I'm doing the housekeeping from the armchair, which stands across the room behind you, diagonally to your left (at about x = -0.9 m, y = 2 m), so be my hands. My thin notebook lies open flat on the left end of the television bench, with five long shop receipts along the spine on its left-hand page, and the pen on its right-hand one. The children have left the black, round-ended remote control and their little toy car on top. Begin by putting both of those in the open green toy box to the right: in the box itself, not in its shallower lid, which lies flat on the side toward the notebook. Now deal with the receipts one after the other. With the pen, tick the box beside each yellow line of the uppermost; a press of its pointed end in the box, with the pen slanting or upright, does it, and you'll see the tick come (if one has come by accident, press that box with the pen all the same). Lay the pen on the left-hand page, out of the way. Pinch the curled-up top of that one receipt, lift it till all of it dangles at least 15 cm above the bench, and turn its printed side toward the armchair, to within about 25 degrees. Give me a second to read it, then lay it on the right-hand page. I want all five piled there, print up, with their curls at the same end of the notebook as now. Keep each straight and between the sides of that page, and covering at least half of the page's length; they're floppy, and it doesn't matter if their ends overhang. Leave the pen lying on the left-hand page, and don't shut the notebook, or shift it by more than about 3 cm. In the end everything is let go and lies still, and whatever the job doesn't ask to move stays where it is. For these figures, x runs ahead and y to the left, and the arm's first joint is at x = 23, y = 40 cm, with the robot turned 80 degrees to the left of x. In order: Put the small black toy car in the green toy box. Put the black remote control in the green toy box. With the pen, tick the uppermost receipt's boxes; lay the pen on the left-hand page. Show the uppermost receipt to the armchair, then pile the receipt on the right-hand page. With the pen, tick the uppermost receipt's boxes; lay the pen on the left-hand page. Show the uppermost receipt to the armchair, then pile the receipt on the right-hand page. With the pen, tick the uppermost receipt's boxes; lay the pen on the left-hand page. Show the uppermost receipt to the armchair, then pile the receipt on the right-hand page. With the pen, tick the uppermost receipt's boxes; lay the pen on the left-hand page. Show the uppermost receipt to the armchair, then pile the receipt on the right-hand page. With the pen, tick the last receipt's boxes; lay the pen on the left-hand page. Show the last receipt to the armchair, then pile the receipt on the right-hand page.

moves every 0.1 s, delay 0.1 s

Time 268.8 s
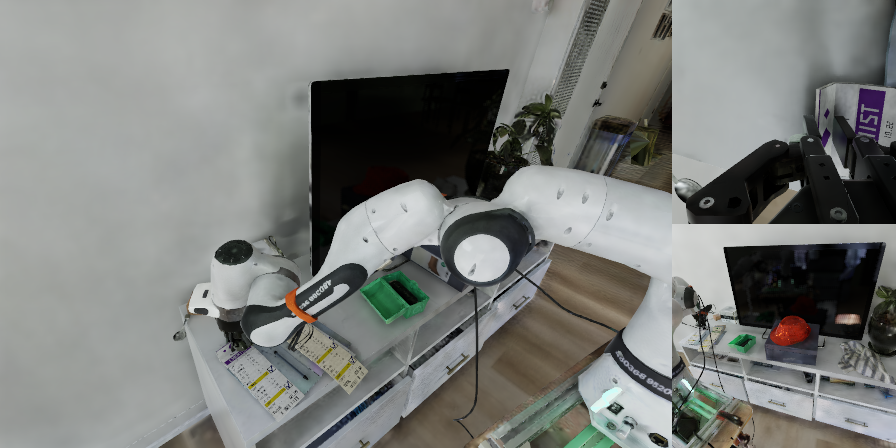C532 R441679391484598515574521436009e558568364

R503498499
R503499499
R503499499
R503499499
R503499499
R503499499
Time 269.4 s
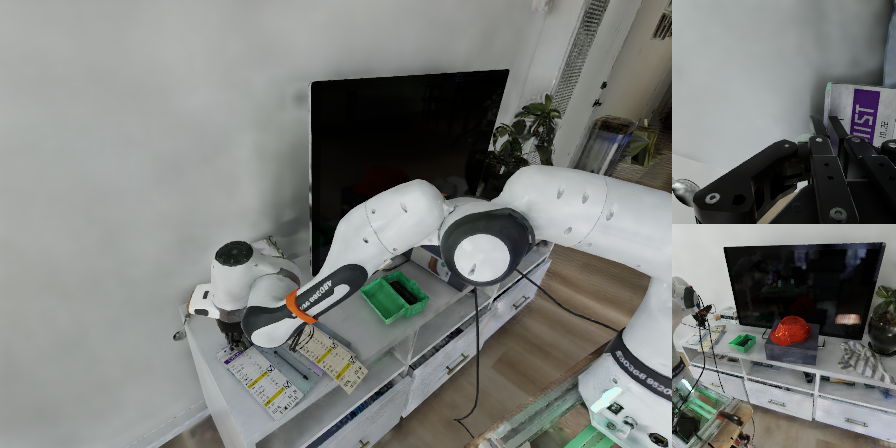C532 R441679391484598515574522436008e558568364

R504499500
R505499499
R505500499
R504500499
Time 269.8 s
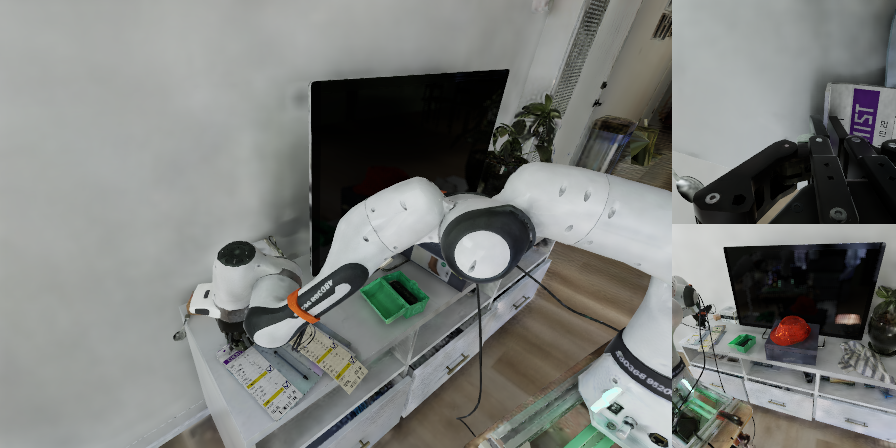C532 R441679391483597515573523436008e558566365

R503501499
hold
hold
hold
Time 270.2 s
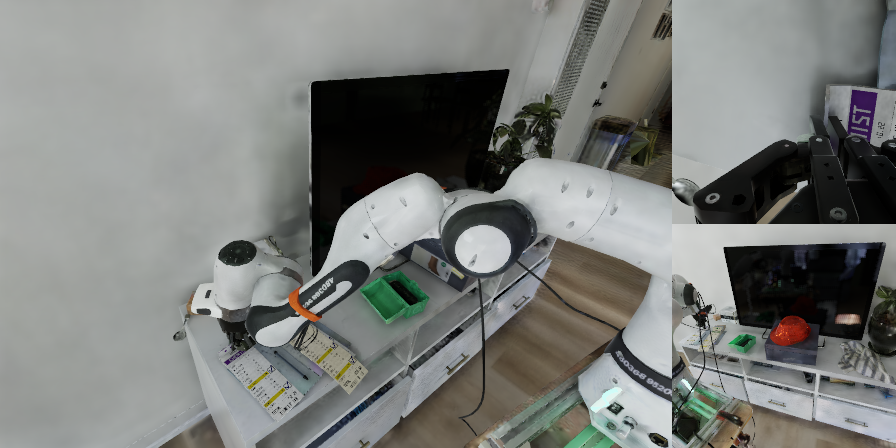C532 R442679391484598514574522436008e558564365

hold
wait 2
R499500500500500500492
R499500500500500500492
R499500500500500500495
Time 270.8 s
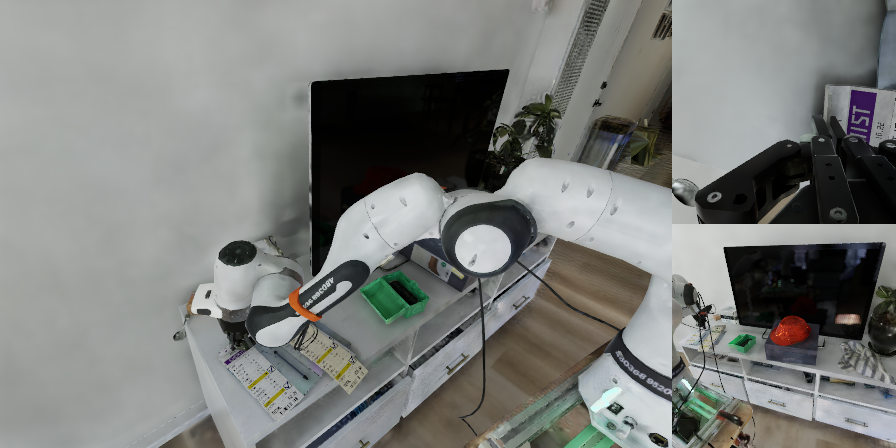C532 R442679391484598514574522436004e558564365

hold
hold
hold
hold
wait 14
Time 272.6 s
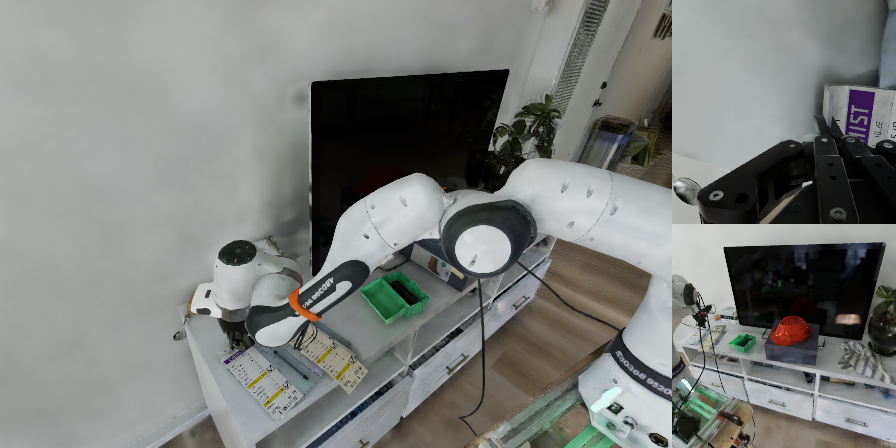C532 R441679391483598515574522436003e558565365

hold
hold
hold
hold
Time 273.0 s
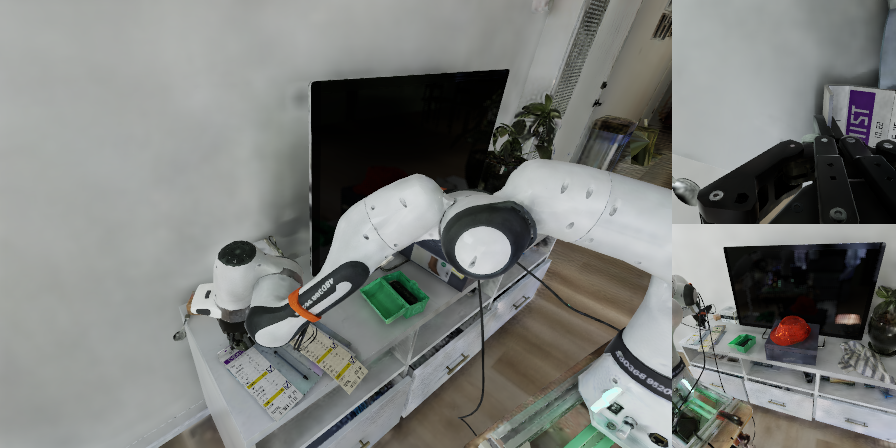C532 R441679391484598515574522436003e558565365

R504486497499500499498
R507471494498500498498
R514449489496500496498
R522431484495500494498
R533421479494500492498
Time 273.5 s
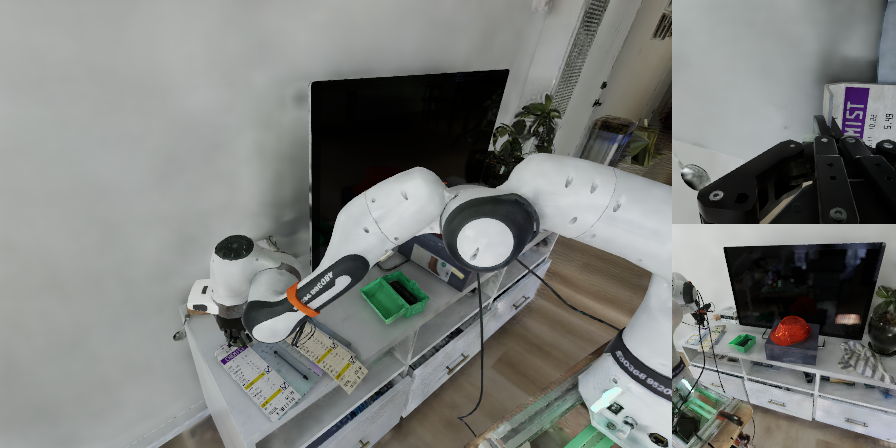C532 R440671389484598513574521436003e558557366

R533439482495500493498
R541441478494501492498
R548443473493501492498
R553439468493501492498
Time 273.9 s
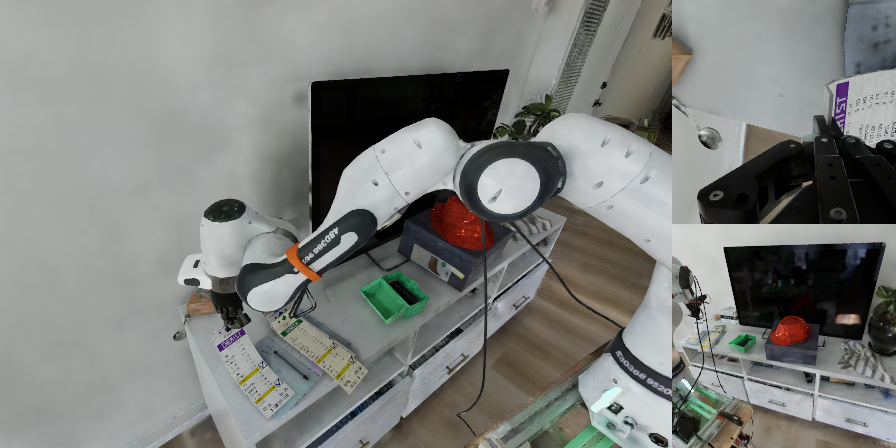C532 R444654385488599510575515436003e560542367

R546452475494501494498
R549447475495502494498
R551444474494504493498
R553435475494507493498
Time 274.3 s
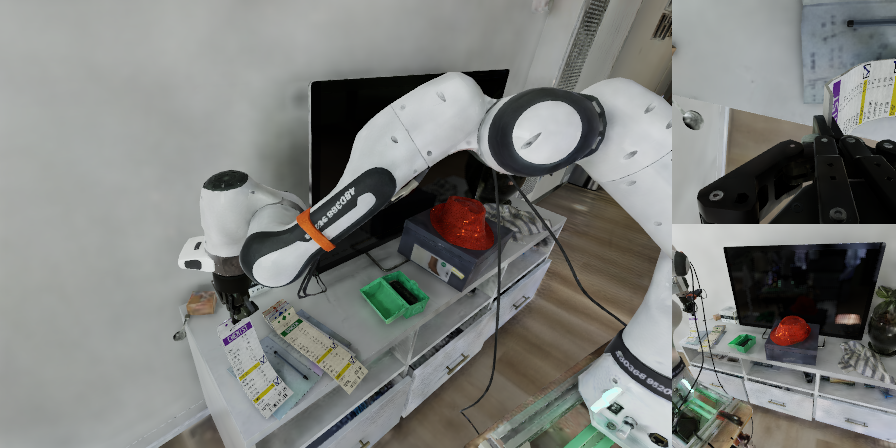C532 R451640378493600505576509436003e565526368

R545448482496506495498
R545443485496508496498
R545440489497514496498
R546432492496519496498
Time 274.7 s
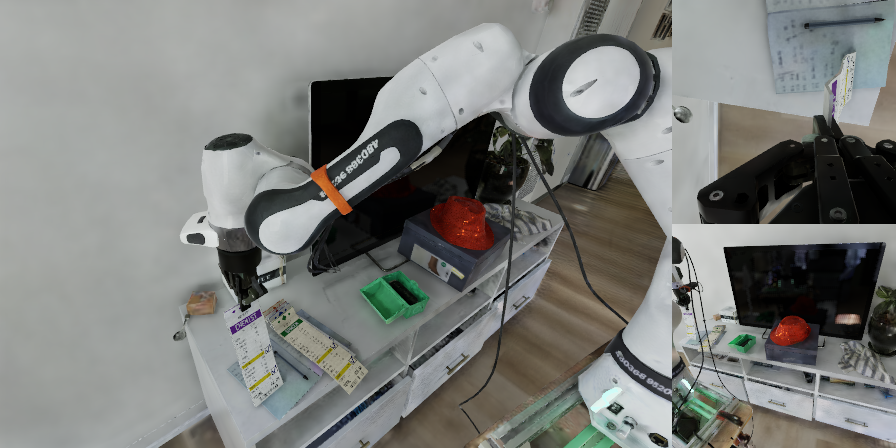C532 R459623373497600502572503431003e572512367

R545426498497523497498
R543424502498526498498
R542426504499528498498
R540429505499529499498
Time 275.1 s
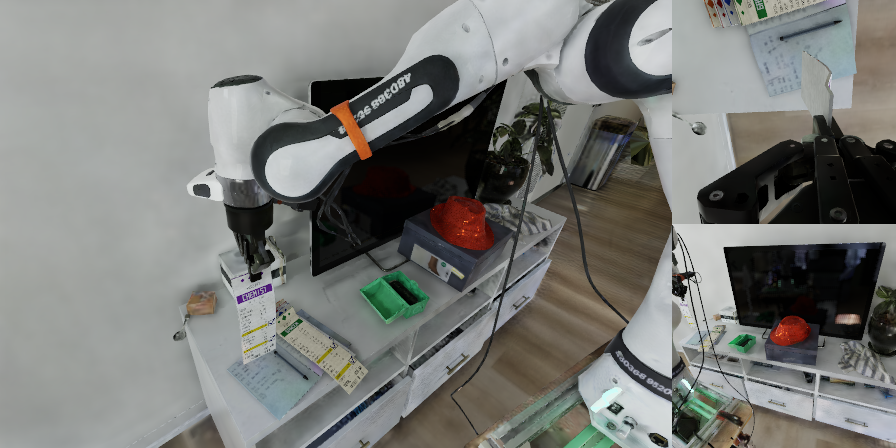C532 R466602373499600500556500417003e580500364

R538434505499529499498
R536438506499528499498
R529460504499532499498
R523479501499537499498
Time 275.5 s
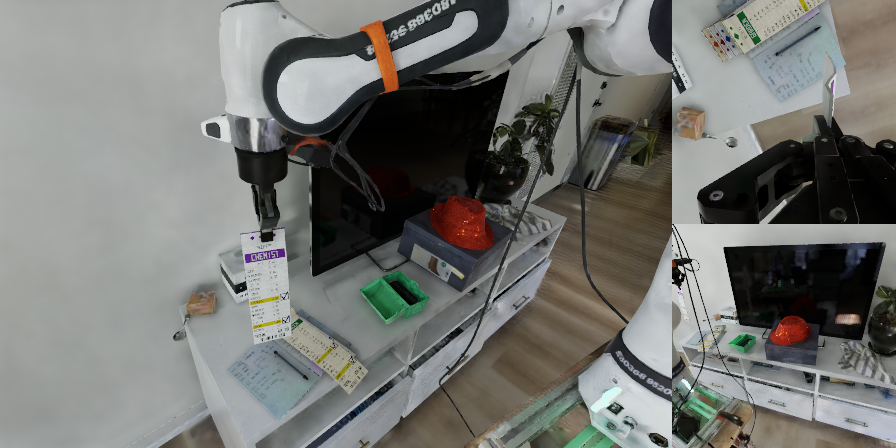C532 R472581376500600500531500405003e589492360

R518496499499528499498
R515504498499517499498
R513505498499509499498
R512503498499506500498
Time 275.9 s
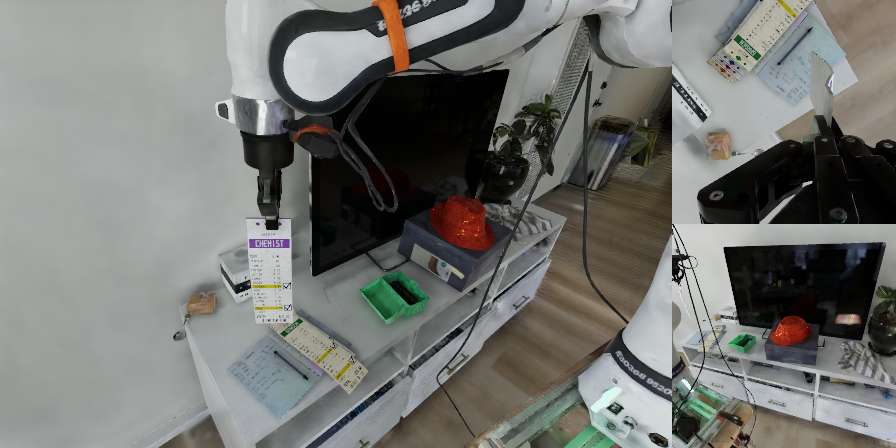C532 R474577376500600500507500400003e591490359

R511501498499504500498
R511501498499503500498
R509500498
R507499499
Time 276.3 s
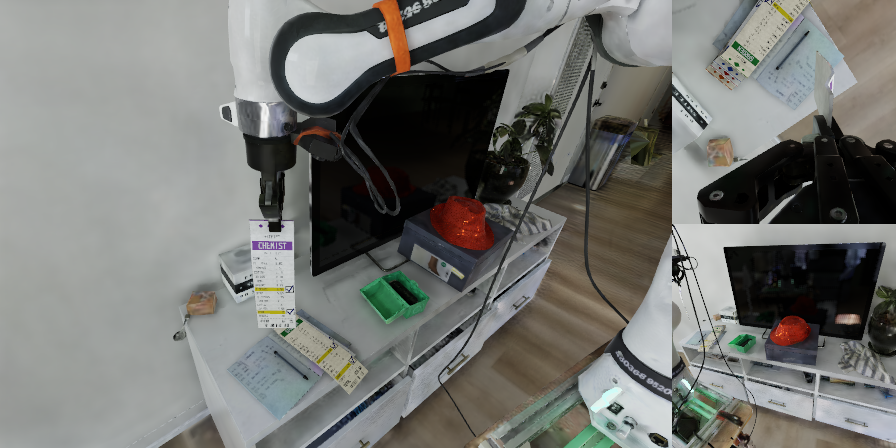C532 R476578376501600499504499400003e592489358

R503499499
hold
hold
R498502500
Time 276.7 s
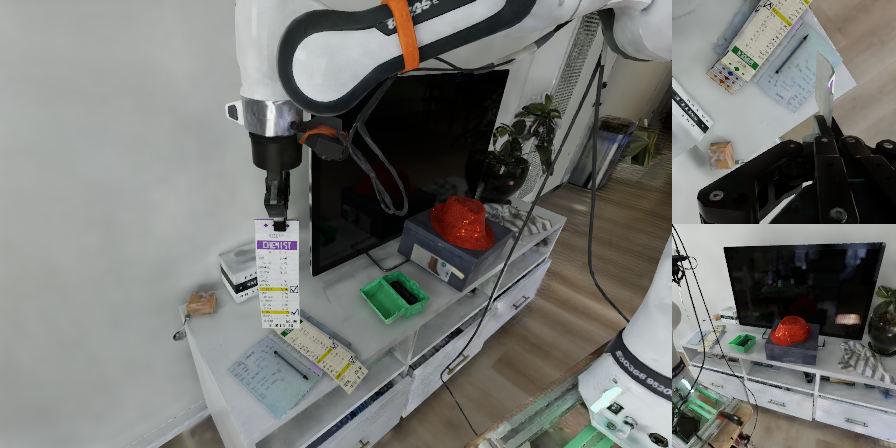C532 R478577376501600500503500400003e594488357

R498502500
R498501501
R498500501
R498500500
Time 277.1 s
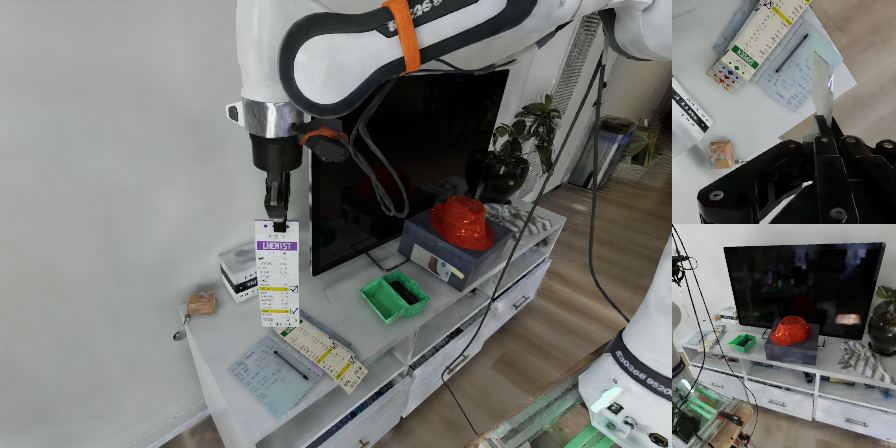C532 R478578376500600500503500400003e594488357

R498500500
R498500500
R498500500
R498500500
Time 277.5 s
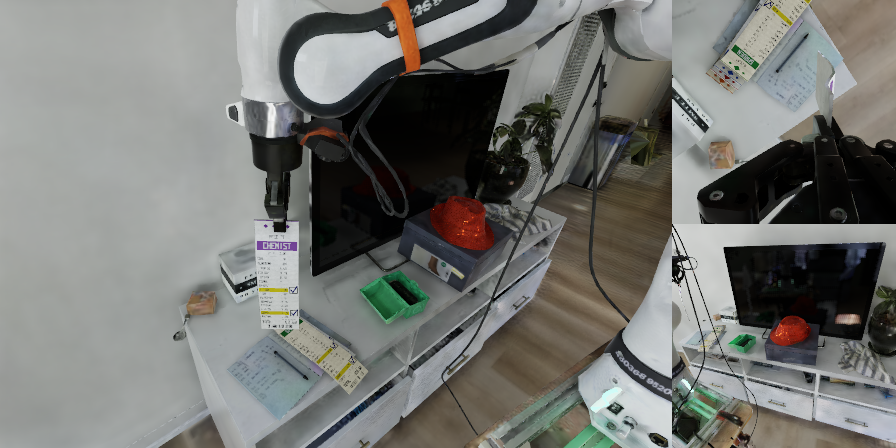C532 R478578376500600500503500400003e594488357

R498500500
R498500500
R498500500
R498500500
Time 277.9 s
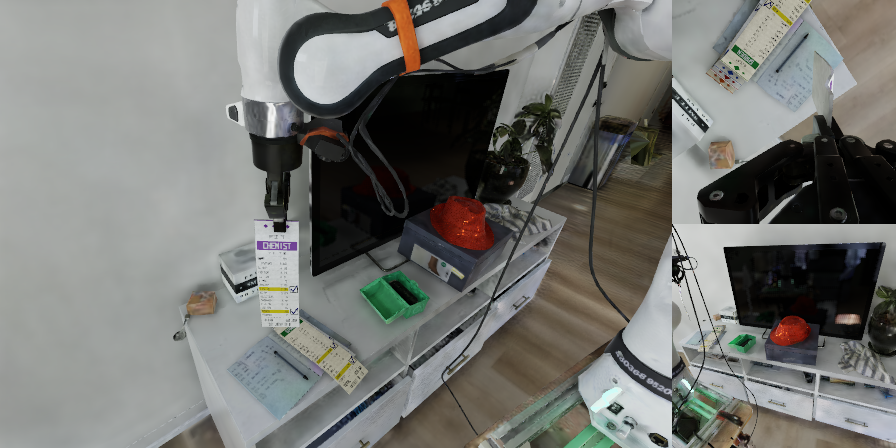C532 R478578376500600500503500400003e594488357

R498500500
hold
hold
hold
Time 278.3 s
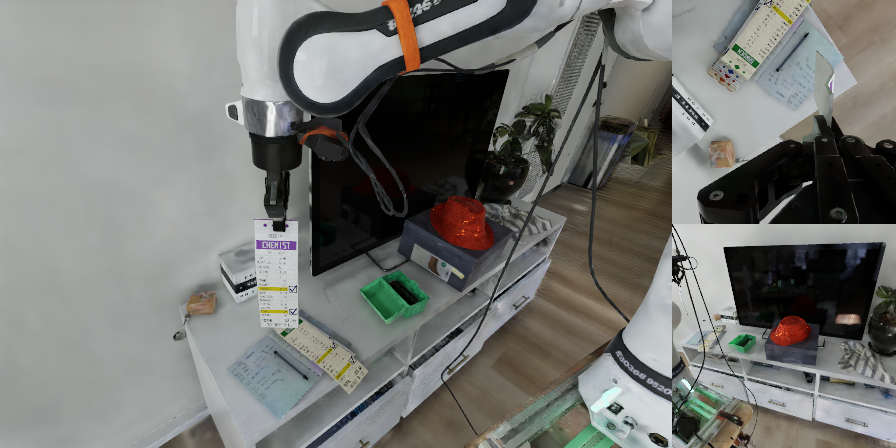C532 R477577376500600500503500400003e594488357

hold
hold
hold
hold
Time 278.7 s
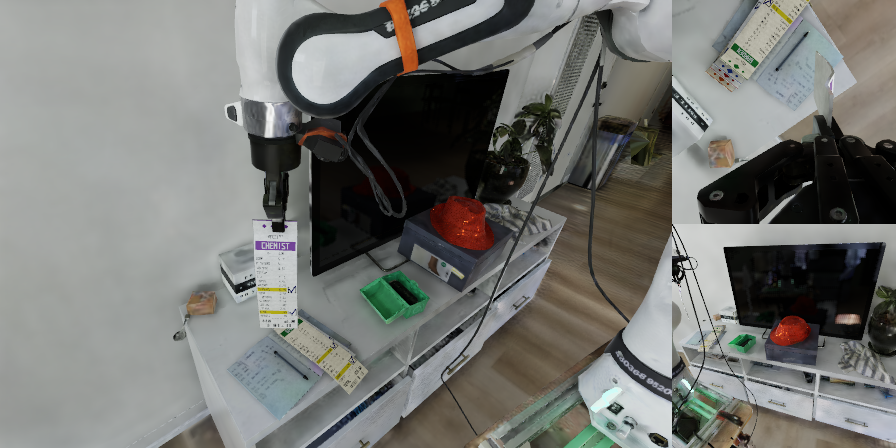C532 R477578376500600500503500400003e593488358

hold
R501500500500484500498
R501500500500469500498
R513510501500468500498
R524519503500473500498
R528522504500482500498
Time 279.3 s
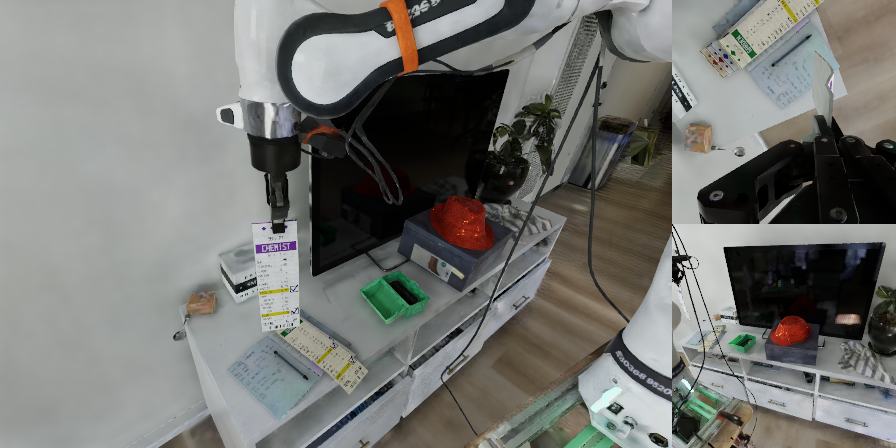C532 R477579375501600499527499404003e594488358

R536526504500484500498
R541526502501485501498
R546527501501484502498
R539518500501489502498
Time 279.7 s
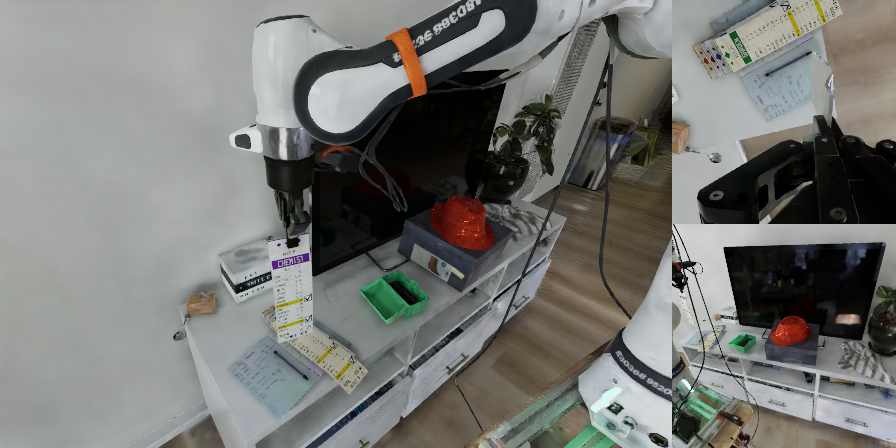C532 R484588377502600498544498410003e596487358

R542518500501488502498
R543519501502487502498
R547524501502485502498
R539518501502489501498
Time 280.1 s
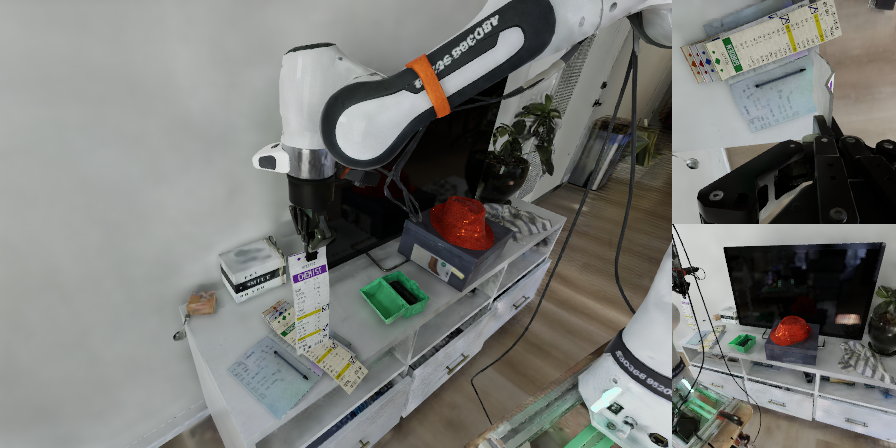C532 R492595377502600498555498417003e600484357

R541519501501489501498
R541520501501488502498
R545524502501485502498
R538518502501489502498
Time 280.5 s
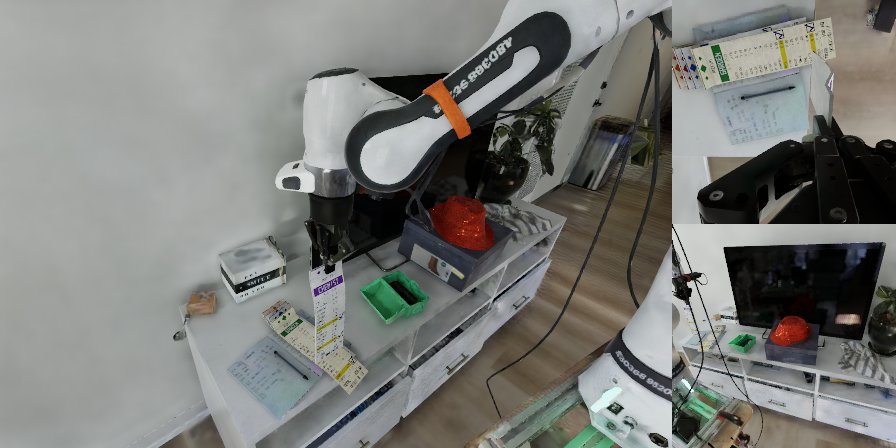C532 R501602377502600498565497424003e604482355

R534522506501489502498
R530527509502489502498
R528533512502488502498
R515536517502490502498
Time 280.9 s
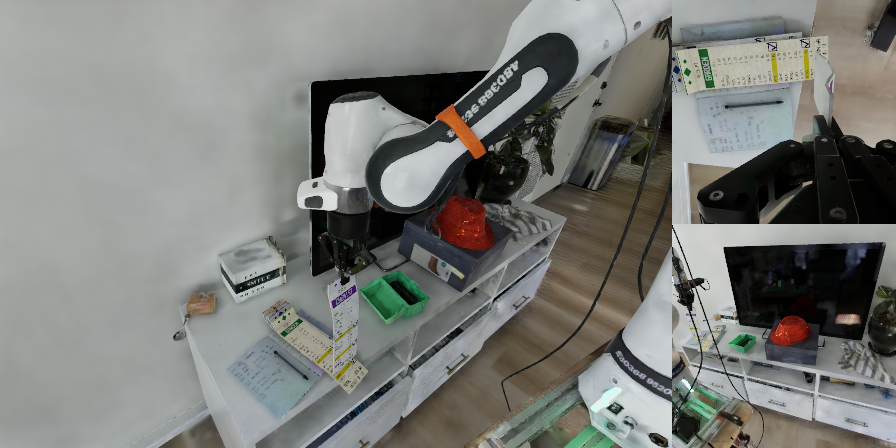C532 R510611378502600498575497433003e605482356

R501538523502493501498
R489539527502495501498
R479539529501496501498
R473539529
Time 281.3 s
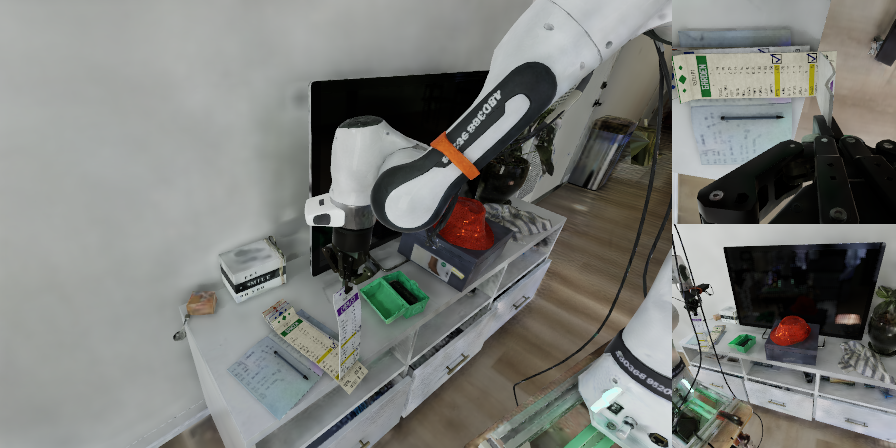C532 R509621384501600499578498438003e600486361

R469538529
R476529522
R475529521
R474530521
